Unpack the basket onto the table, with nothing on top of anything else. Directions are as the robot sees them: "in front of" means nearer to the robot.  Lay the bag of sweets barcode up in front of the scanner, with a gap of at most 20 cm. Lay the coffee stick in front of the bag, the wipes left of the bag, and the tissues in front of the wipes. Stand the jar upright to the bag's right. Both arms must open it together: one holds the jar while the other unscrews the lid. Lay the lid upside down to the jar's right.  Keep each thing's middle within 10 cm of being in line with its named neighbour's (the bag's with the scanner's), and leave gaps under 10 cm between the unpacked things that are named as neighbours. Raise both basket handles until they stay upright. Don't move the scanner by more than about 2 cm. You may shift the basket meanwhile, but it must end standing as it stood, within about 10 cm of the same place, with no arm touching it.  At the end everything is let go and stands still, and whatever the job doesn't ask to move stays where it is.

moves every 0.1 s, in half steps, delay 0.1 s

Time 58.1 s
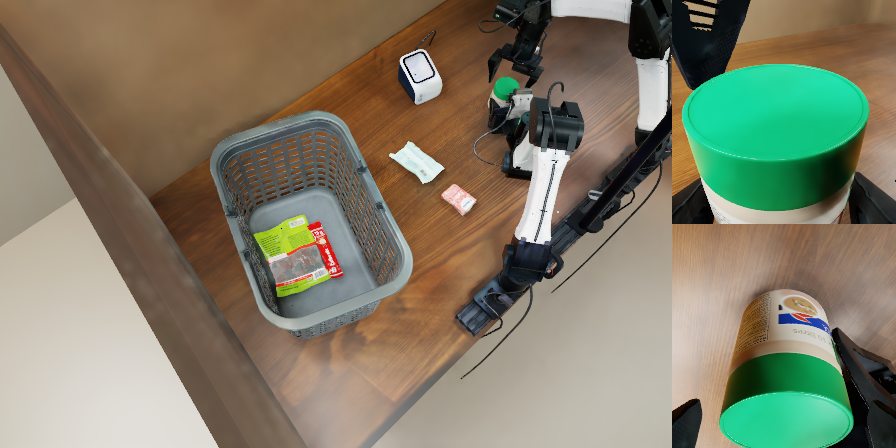C563 R615779497488597477586499450091 L614788496491513599600502509065

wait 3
R500498500500500500492
R500498500500500500492
R500498500500500500484
R502498501502500501484
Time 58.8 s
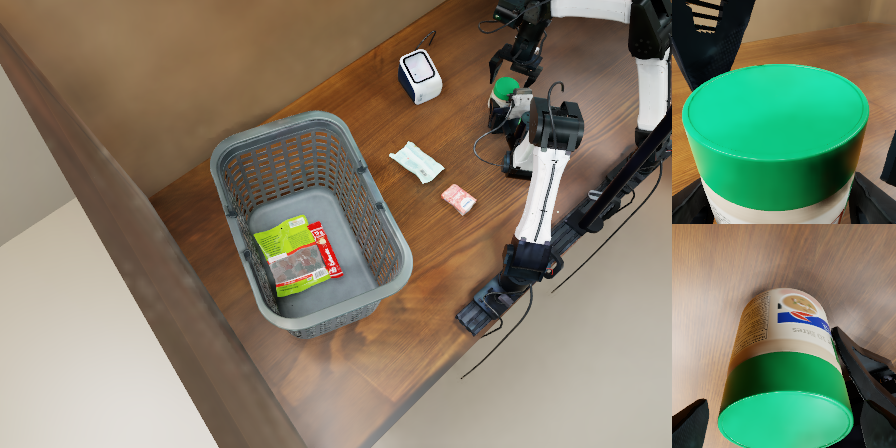C563 R615779497488597477586499450080 L614788496491513599600502509065

R502498501502500501484
R500498500500500500484
R500496500500500500484
R502496501502500501484
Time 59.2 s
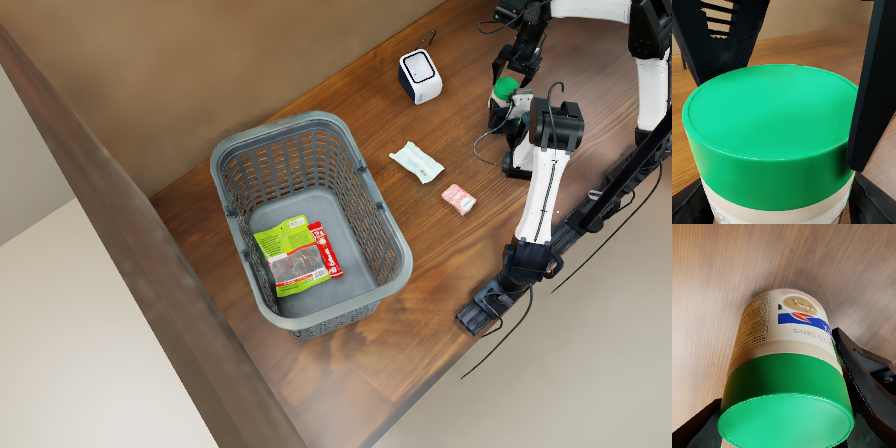C563 R615780497488597477586499450065 L614788496491513599600502509065

R499496502502500501492
R500496500500500500492
R500496500500476500492
R499496502502452501490
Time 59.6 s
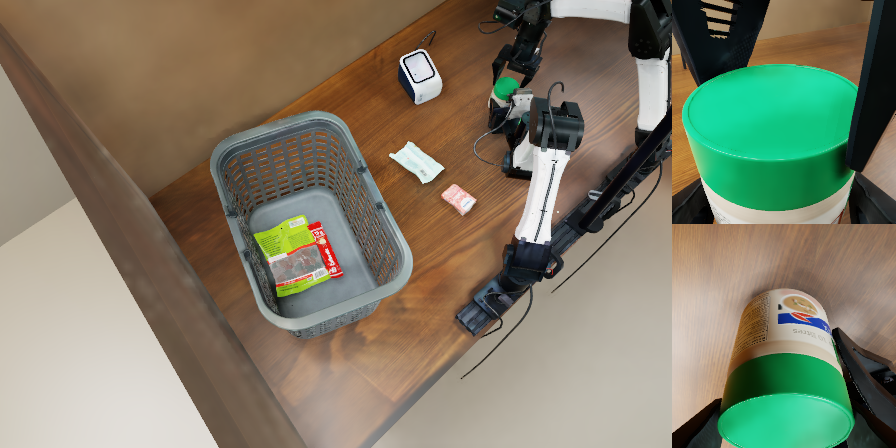C563 R615780497488597477587499450065 L614788496491513599600502509065

R497496503502424501490
R499498504503404503490 L498504499
R500500503502392504490 L498504499
R500500503503386505490 L501506498
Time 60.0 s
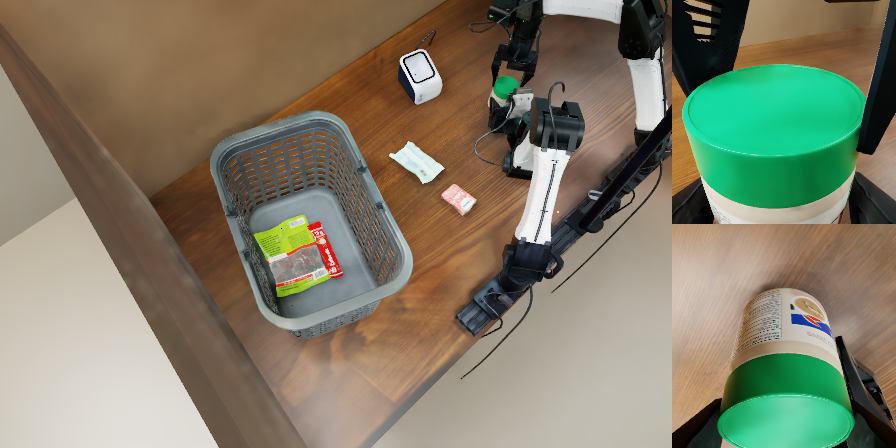C563 R615779497496596474597498476065 L614787496490512599599501510065

R500502503503386505490 L501506498
R497500503500386506490 L500506497
R496500502499388504490 L498504499
R495500503499388504490 L498504499
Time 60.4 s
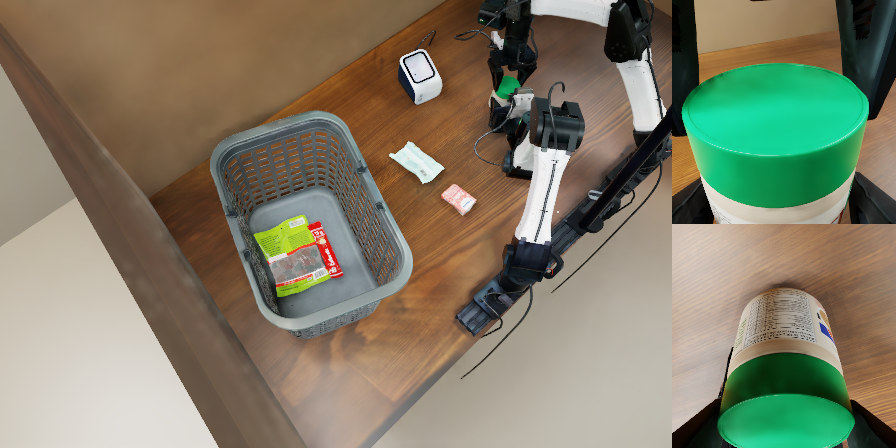C563 R616779498509596475596498529065 L615788496491512599600502509065

R495500503499394504490 L498504499
R493500502499400504490
R493492502500430506490
R493488502501456508490
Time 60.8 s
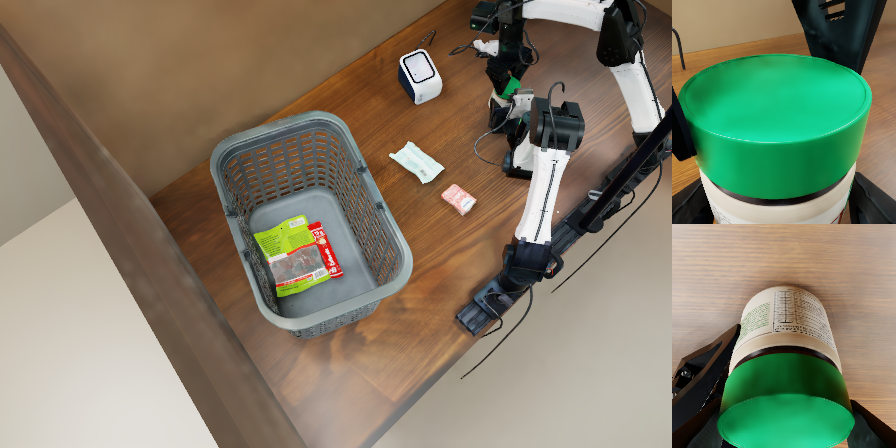C563 R616778499519597482571499570065 L615788496491513599600502508065

R493476502504478511490
R493464502508486515490
R494448500510490519490
R494434500515492523490
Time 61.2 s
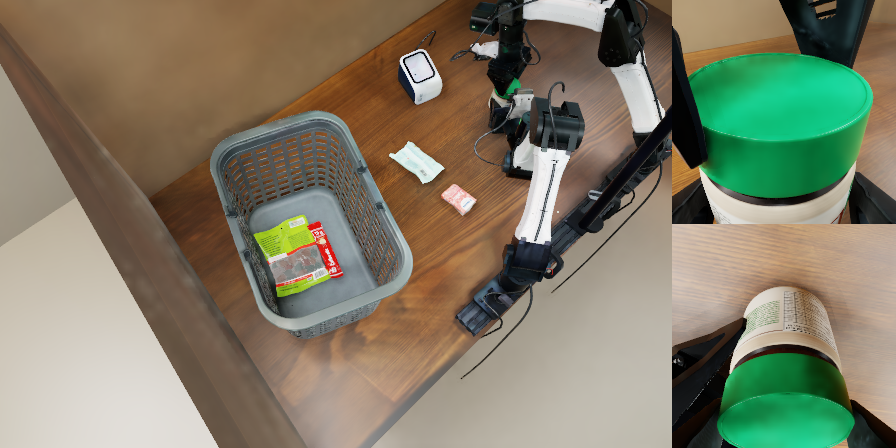C563 R616778499518597485563500578065 L615788496491513599600502508065

R494446500511494517490
R494464500508496512490
R497484500505496507490
R497490500503496505490
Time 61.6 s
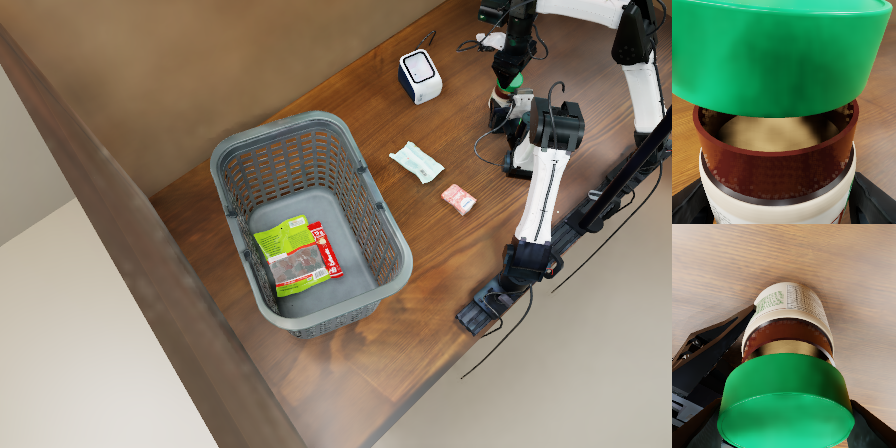C563 R615772499512599490562501579065 L615788496491513599600502508065

R497486500503496505490
R496482502503496505490
R496484502503496505490
R497488503
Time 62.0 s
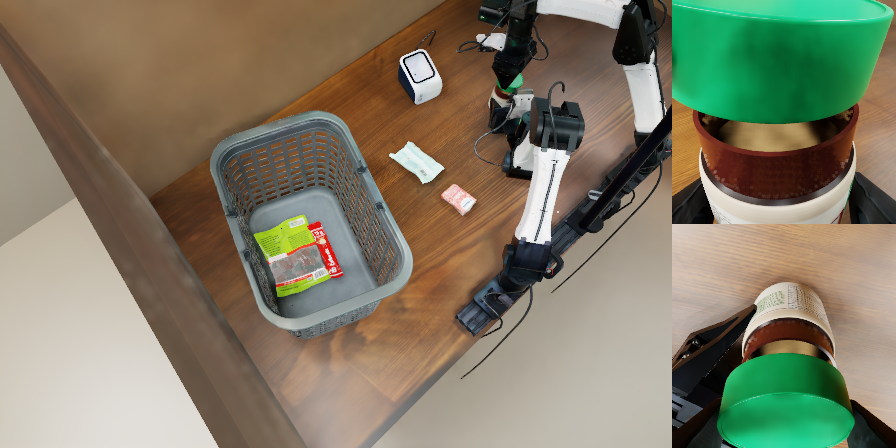C563 R615771499511599490561501579065 L615788496491513599600502508065

R497494503
hold
hold
hold
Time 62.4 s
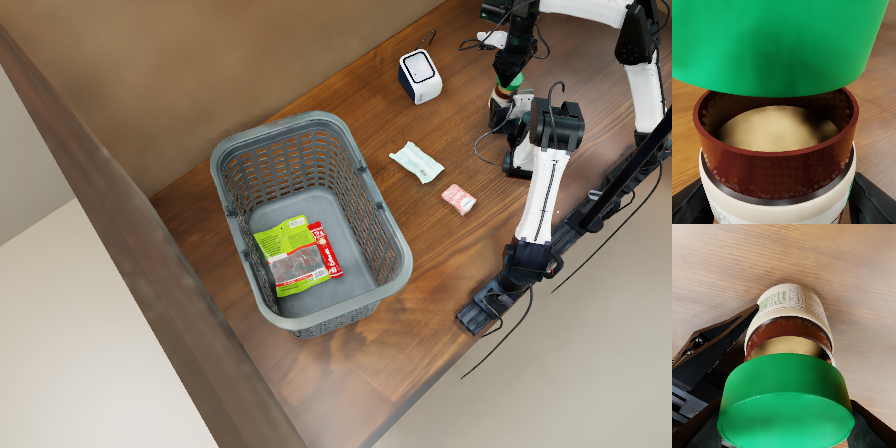C563 R615770499510599491560501580065 L615788496491513599600502508065

R501480498495494512490 L500500497498500499536
R501460496492488522490 L500500497498500499536
R506450490476476538490 L502494476500500500527
R509452486465466549490 L504484454
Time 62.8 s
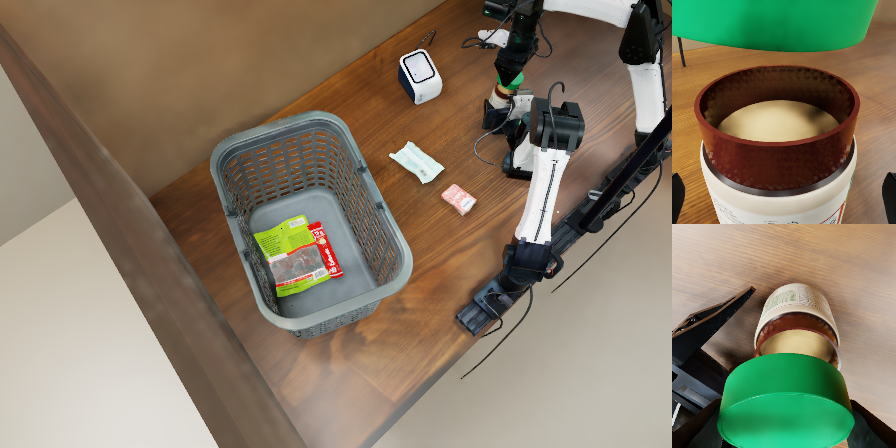C563 R614767498504599490556506583065 L615789495491514599600502508099

R512466486458458559490 L504456430504500493500
R504474480456452565490 L509418421508502484500
R497468479461452574490 L509382440516502456500
R491460482466454581490 L502374457520504433500
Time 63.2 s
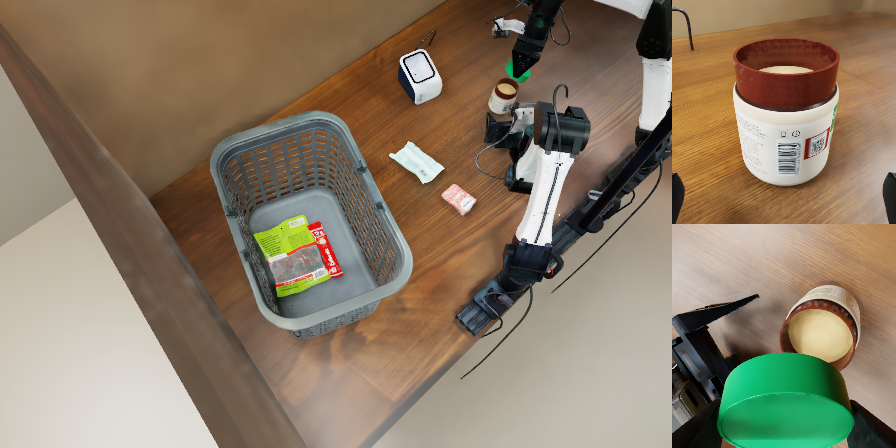C563 R617762497481594471535534587065 L615786483493517598600498507099

R491450489475458589490 L498388477520506417500
R488442495483462595490 L500406487516512409500
R489436504490470599490 L494418495510516407500
R491430511496476601490 L494420498510518404500
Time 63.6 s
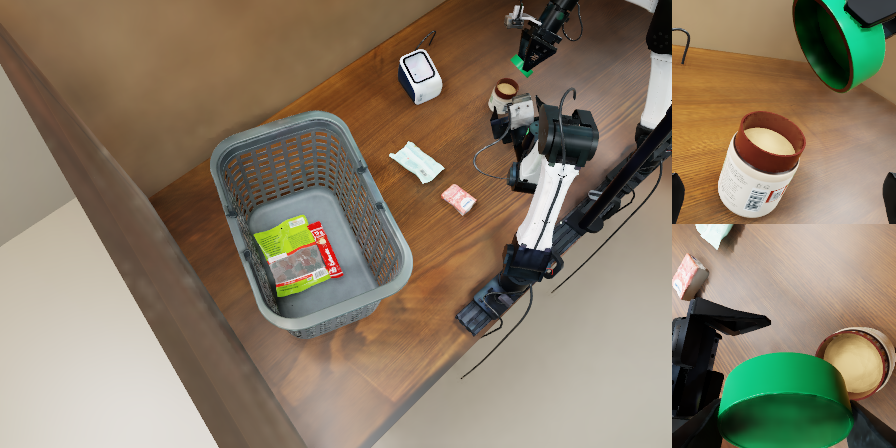C563 R617756497454576454500552585065 L614770478500508600592460504099

R496434515502484591490 L496416502508520403500
R496440517506490580490 L499420502506524403500
R494454510503494555490 L497420503504526404500
R493468505500498534490 L497416503504528404500
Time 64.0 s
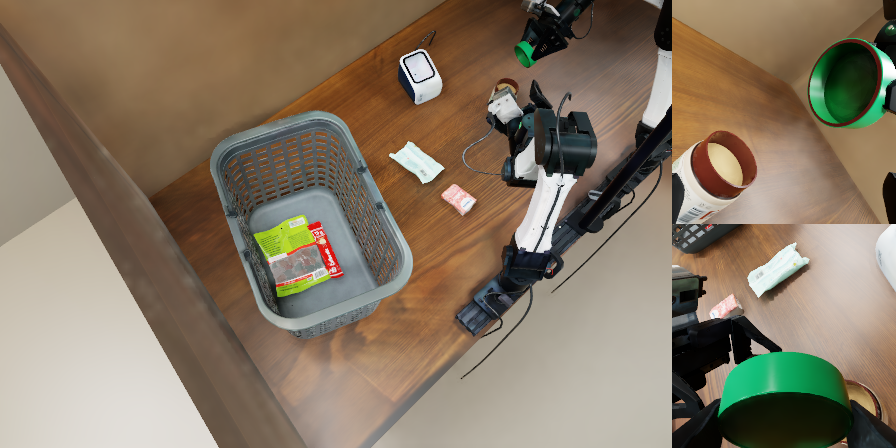C563 R617749499432553450473545585065 L611760478509503600563422496099

R496480502496500520490 L499416504502530405500
R500488503495502512490 L499408507502532405500
R502492504495502509490 L501408517500534406500
R502494504495504506490 L502410523499534408500
